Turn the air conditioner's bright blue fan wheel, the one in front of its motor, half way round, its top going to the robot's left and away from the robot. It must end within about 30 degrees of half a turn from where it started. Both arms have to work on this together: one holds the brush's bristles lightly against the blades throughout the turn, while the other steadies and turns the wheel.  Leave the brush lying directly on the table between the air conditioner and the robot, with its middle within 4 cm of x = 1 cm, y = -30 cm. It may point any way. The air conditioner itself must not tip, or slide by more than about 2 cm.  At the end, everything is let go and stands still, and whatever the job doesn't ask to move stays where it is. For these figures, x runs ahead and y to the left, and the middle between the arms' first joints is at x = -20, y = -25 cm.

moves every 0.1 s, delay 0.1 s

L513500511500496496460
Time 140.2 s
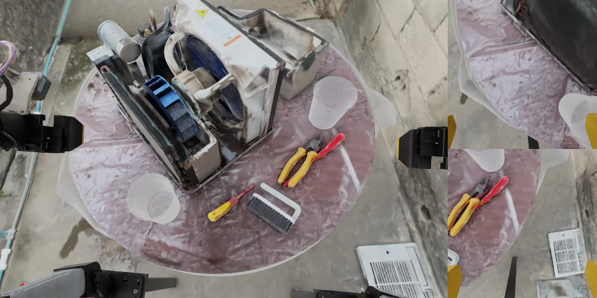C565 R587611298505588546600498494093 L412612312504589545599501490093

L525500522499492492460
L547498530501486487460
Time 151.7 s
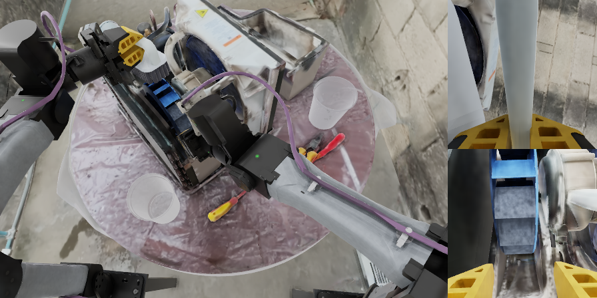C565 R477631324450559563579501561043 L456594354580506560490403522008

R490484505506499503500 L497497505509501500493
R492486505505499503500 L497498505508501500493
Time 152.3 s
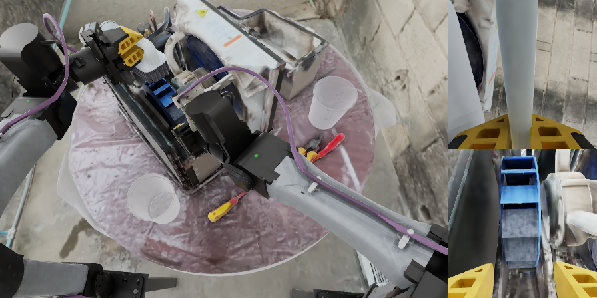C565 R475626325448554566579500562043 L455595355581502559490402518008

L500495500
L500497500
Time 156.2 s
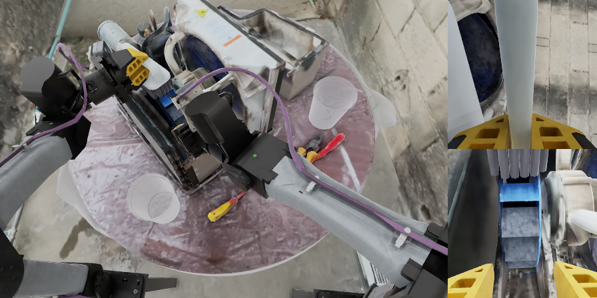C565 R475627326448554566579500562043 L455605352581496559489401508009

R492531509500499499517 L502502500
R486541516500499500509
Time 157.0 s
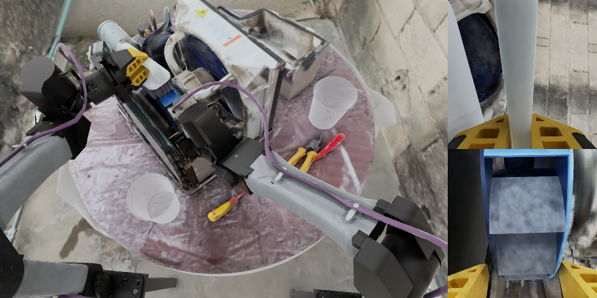C565 R470642330450558565579499561048 L455605352581496559489401508009

R492496509503498503500
R492496509503499503500
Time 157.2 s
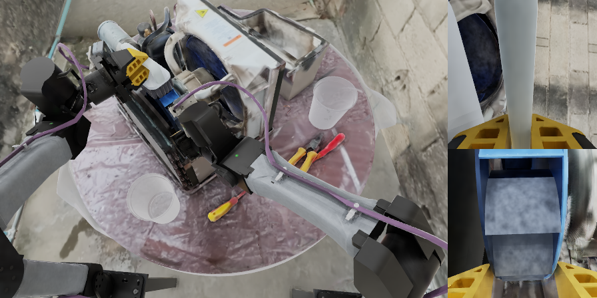C565 R471642330450558565579499561044 L455605352581496559489401508009

R492496509503499503500
R487481515503498503500
R483466522503498503500
R477457527504498504500
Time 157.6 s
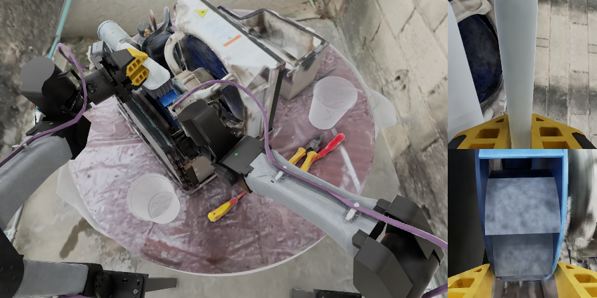C565 R470641330451560564579499561044 L455605352580496560489401508009

R473452531506498506500 L501502499
R472461532506498506500 L502501498
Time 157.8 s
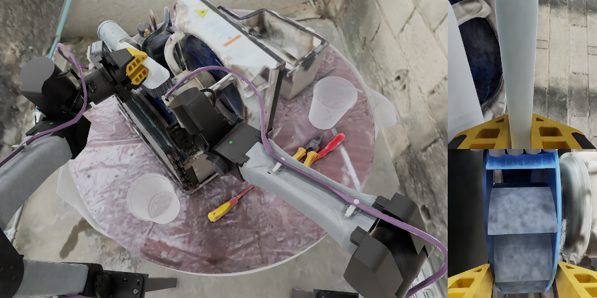C565 R468635333452560564579499561044 L455605353580496561489401508009

R475475528503498504500 L502501498
R480487521501498503500 L502501497
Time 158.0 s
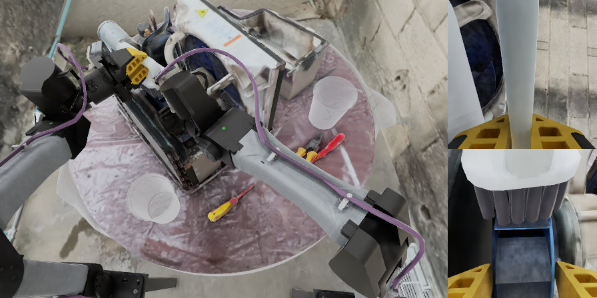C565 R464628338451557566579498561044 L454605353579497561489401509008

R484493518501498503500 L503501497
R489500511501498503500 L502500497
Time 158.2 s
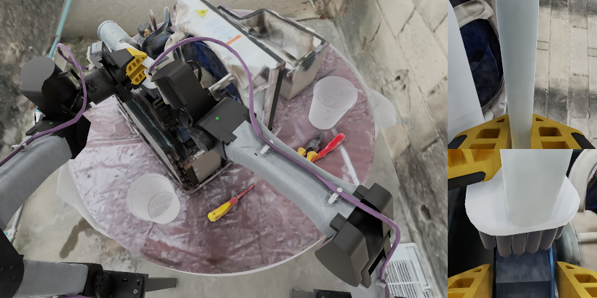C565 R462626341451557566579498561044 L454605353579497561489401509008

R491502508501498503500 L502501498
R500511497502498504515 L502501498
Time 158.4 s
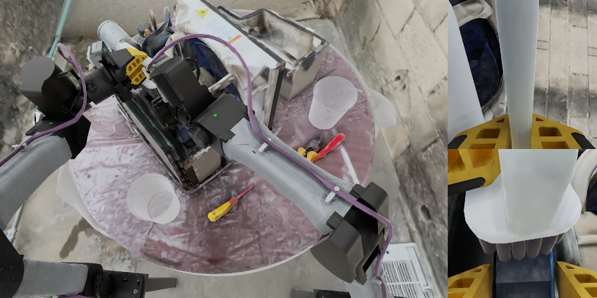C565 R462626341451557566579497561044 L455605353579497561489401509008

R509520487502498504515 L502501498
R517531478501498504509
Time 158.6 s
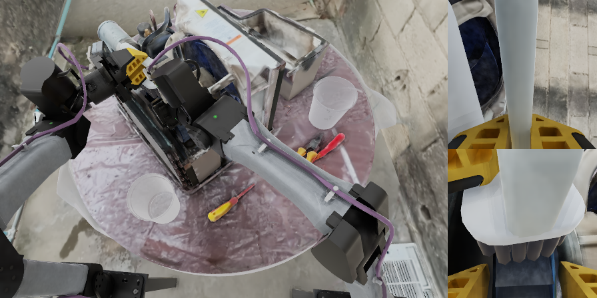C565 R462630340451558565579498561054 L455605352580497560489401509008

R519519478504499506500
R510499488507500509500
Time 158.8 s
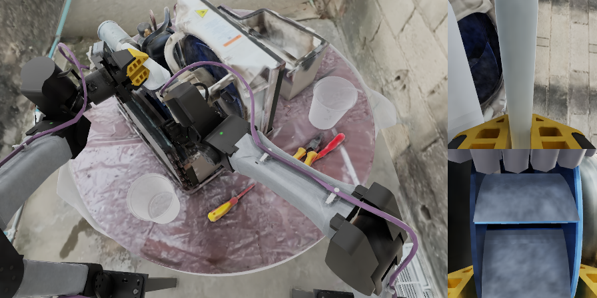C565 R467642335453564561578497562059 L455605352581497559489401509008

R501489496509500511500
R495483502508500510483
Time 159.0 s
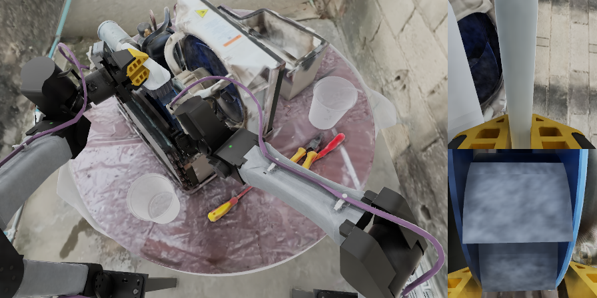C565 R470645332453562562578497562059 L455605352581497559489401509008

R495486502506500508483
R495484502505500506491
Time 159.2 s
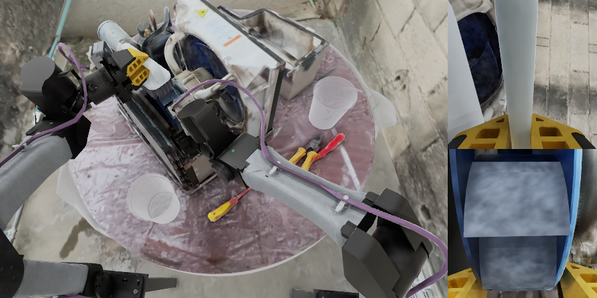C565 R470645332451560563578498562048 L455605352581497559489401509008

R498484504505500506500
R498484504504500505500
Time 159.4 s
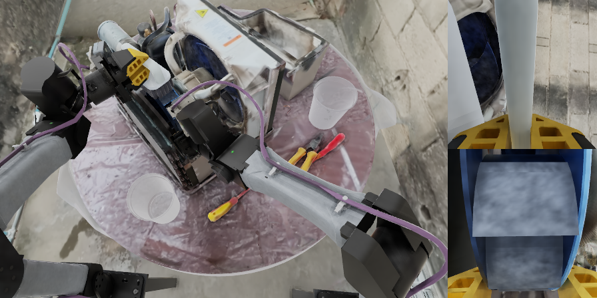C565 R469645332451560563578498563045 L455605352581497559489401509008

R498484504504500505500
R493469510504500505500
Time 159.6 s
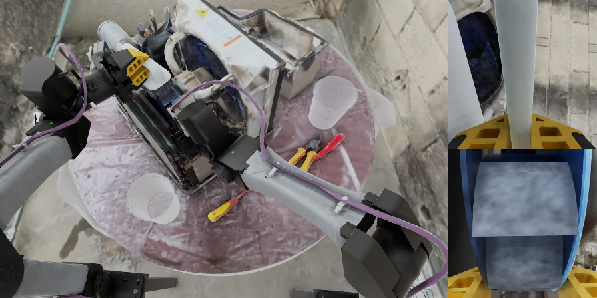C565 R469645332450559563578498563045 L455605352581497559489401509008

R488455515504500505500
R483445521504500505500
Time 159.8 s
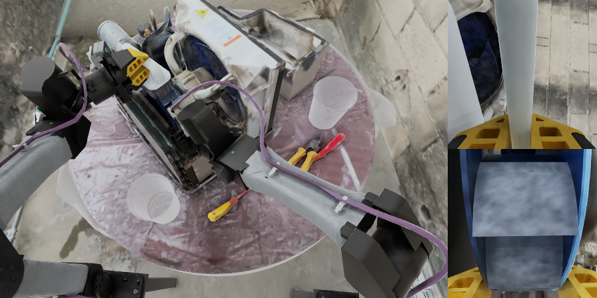C565 R469644332450560563578499563044 L455605352581497559489401509008

R478442527505500505500
R478456528504500504500
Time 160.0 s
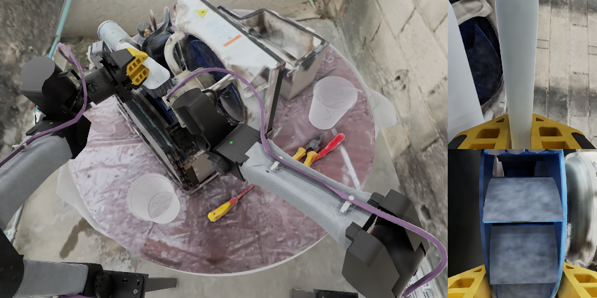C565 R467635335449557564578500562044 L455605353580497560489401509008

R481475524 L502501498
R485486519 L502501497
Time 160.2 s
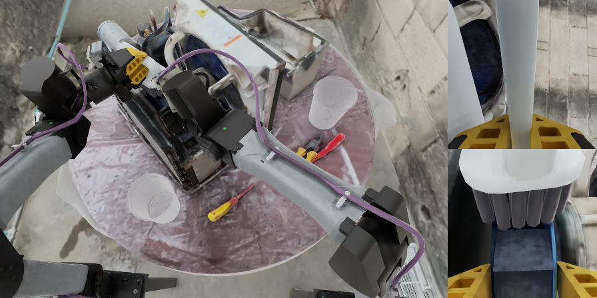C565 R464629339448555565578500562044 L454605353579497561489401509008

R485489517 L502501497
R490495512 L502501498
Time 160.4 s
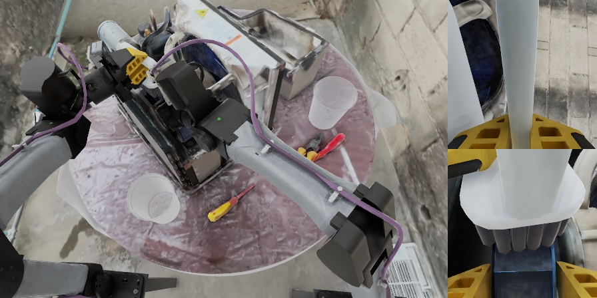C565 R462627341449557565578499562044 L455605353579497561489401509008

R492498509 L501501498
R501508497503499502515 L501501498
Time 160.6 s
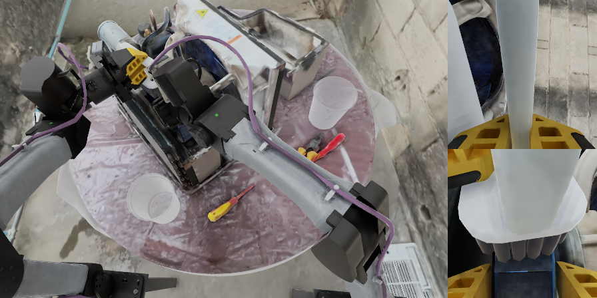C565 R462627341450557564578499562044 L455605353580497560489401509008

R510517486503499502515 L501501498
R519530477501500501509
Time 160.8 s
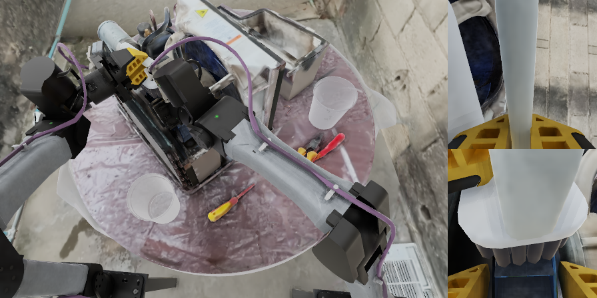C565 R462629341449556565578500562054 L455605352580497560489401509008

R521529475
R513518485504500503500 L499501501
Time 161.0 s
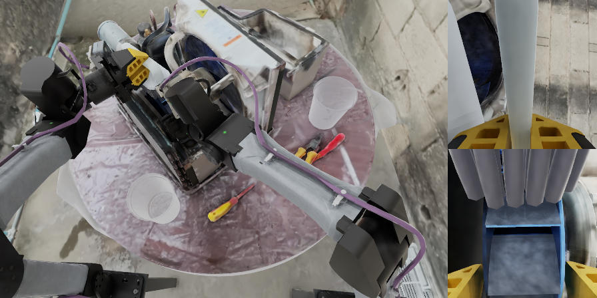C565 R466636336449558564578499563058 L455605352581497559490401509008

R506514493504500503500 L499501502
R498504499503500503483 L499501502
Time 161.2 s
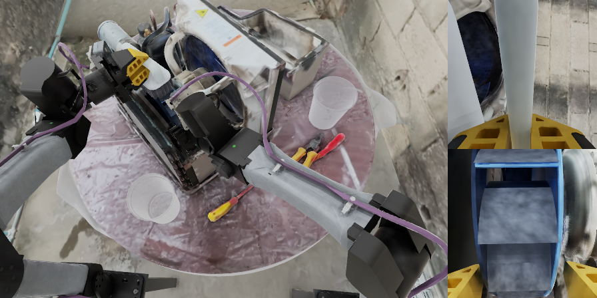C565 R469640333449557564578499563058 L455605352581497559490401509008

R497501500502500502483 L499501502
R498498499501500501491 L499501502
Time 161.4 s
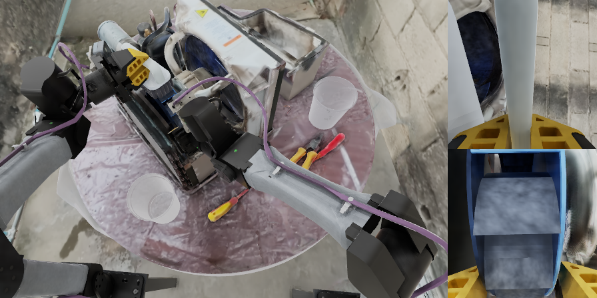C565 R469641333448556565578500563047 L455605352581497559490401509008

L499501502
L499501501
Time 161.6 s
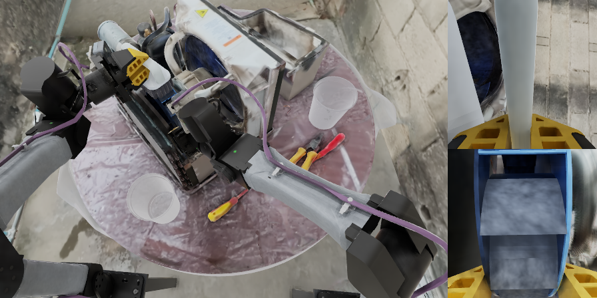C565 R469641332448556565578500563044 L455605352581497559490401509008

L499501501
R495484507 L499501501
R491469513 L499501501
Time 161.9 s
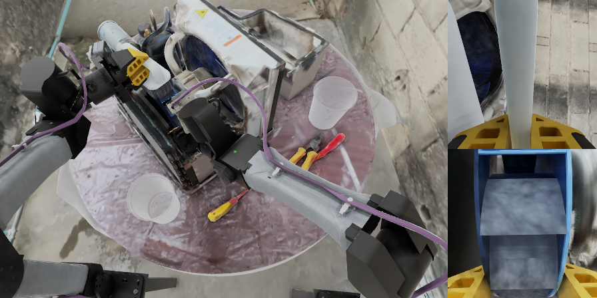C565 R469641332448555565578500563044 L455605352581497559490401509008

R485459519
R481453524
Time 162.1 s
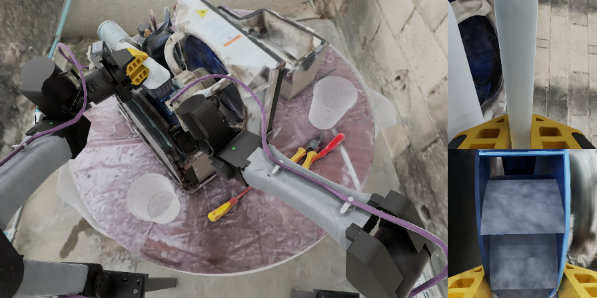C565 R468639333449558564578500563044 L455605352580497560489401509008

R479460527503500502500 L501501498
R480471525 L502500497
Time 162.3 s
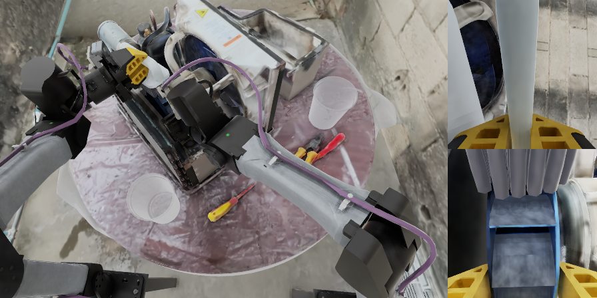C565 R465632337449557564578500562044 L454605353579497562489401509008

R483480522502500502500 L503500496501503500493
R485485519503499502500 L503500496501503500493
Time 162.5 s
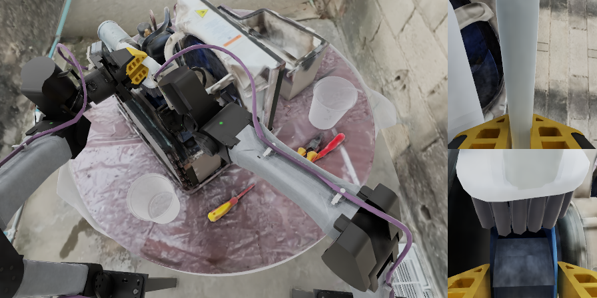C565 R463629340450558564579499562044 L454605353579497561489401509008

R489492514503499503500 L502500497
R491494512504499504500 L502500497
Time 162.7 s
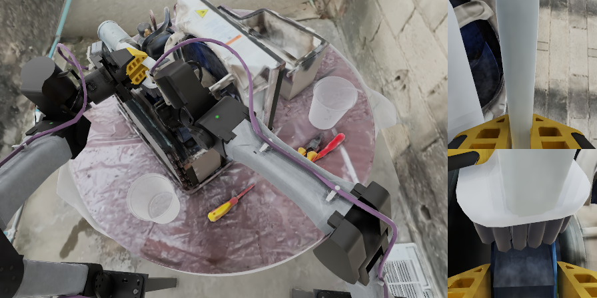C565 R462628341450559564579499562044 L454605353579497561489401509008

R500503500504499504515 L502500497
R508512489504499504515 L502500498
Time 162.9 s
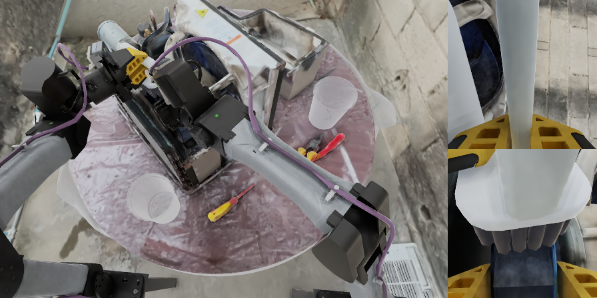C565 R462628341450558564579499562047 L455605353580497561489401509008

R517526479502499502509
R520527476502500502500 L498500502
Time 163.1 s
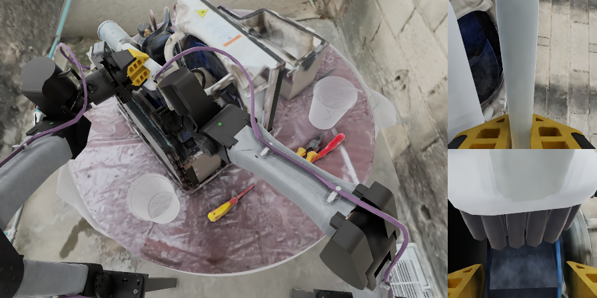C565 R464633338449558564578500562058 L456605352581497558489401509008

R512519485504500503500 L498500502
R506516492503500503500 L498500502
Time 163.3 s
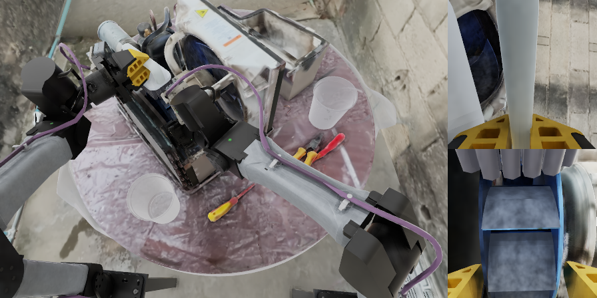C565 R468638334449558564578499562059 L456605352581497558489401509008

R499506498503500503483 L498500502
R498502499502499502483 L498500503
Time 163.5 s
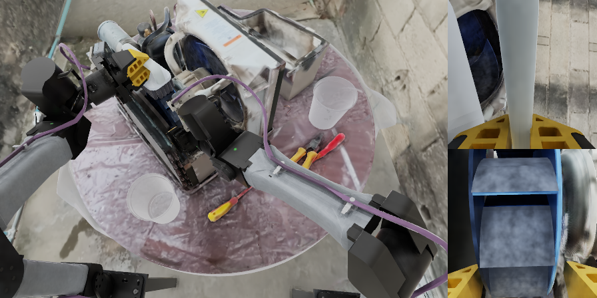C565 R469641333449556565578499562055 L456605351581497558489401509008

R498498499501499501491 L498500503
L498500503
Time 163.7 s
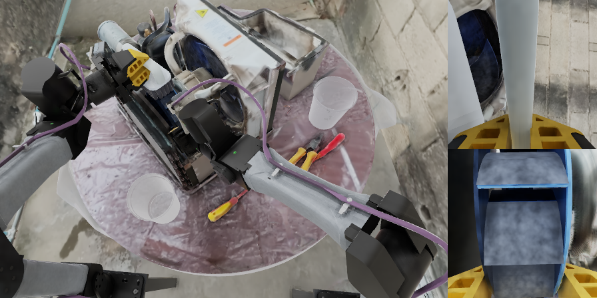C565 R469641332448555565578500563044 L456605351581496558489401509008

L498500503
L498500502
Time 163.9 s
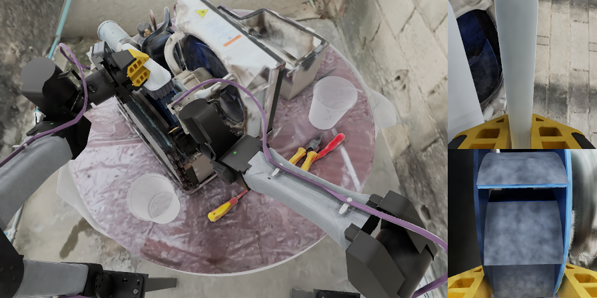C565 R469641332448555565578500563044 L456605351581496558489401509008

R495484506 L498500502
R491469512 L499500502
R486459519
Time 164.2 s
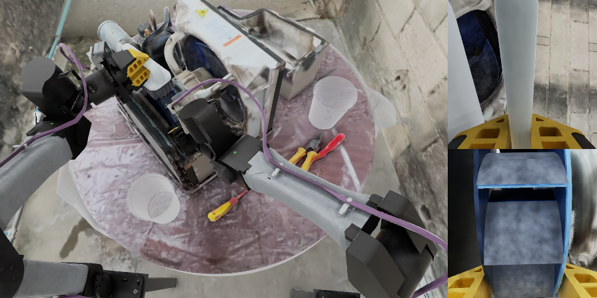C565 R469641333448556565578500562044 L455605352581496559489401509008

R481454524
R479462525 L502501498
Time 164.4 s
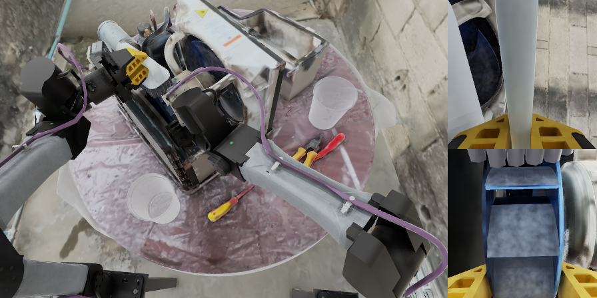C565 R467635335449556565578500562044 L454605353579496561489401509008

R480475524 L503500497
R483485520 L503500497
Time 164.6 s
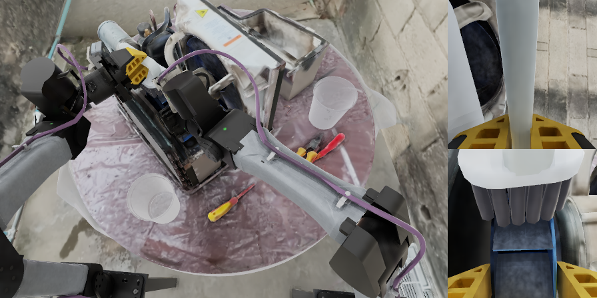C565 R464629338449556565578500562044 L454605353579496561489401509008

R484488518 L503501497
R488495512 L503501497
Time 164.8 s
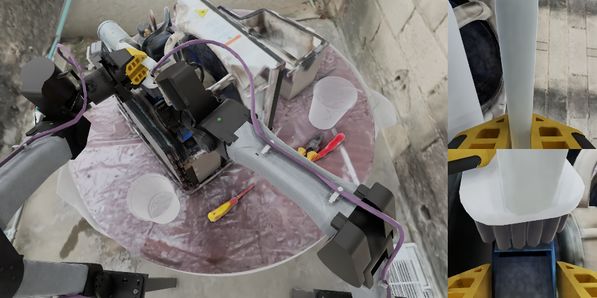C565 R462627341449557565578499562044 L454605353579496561489401509008

R491498508 L502501498
R499500497503499503515 L502501498
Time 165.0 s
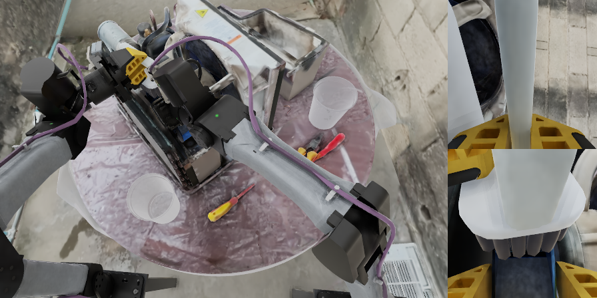C565 R462627341450558564578499562044 L454605353579496561489401508008

R507502488504499504515 L502501498
R528504465506499505509
